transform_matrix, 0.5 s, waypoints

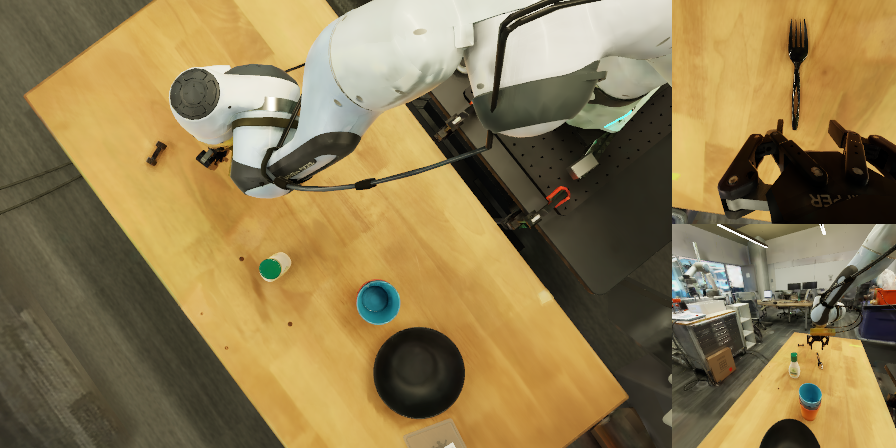R 572 -300 56, 1 1 -100, 96 28 1, 65. Camera 545 -34 1166, -3 -3 -100, -81 58 1
matrix: -0.282 0.959 0.007 0.572 0.959 0.282 0.006 -0.300 0.003 0.008 -1.000 0.056; gripper: 0.065

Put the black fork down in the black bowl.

matrix: -0.289 0.957 -0.002 0.558 0.957 0.289 0.009 -0.289 0.009 0.001 -1.000 0.011; gripper: 0.064
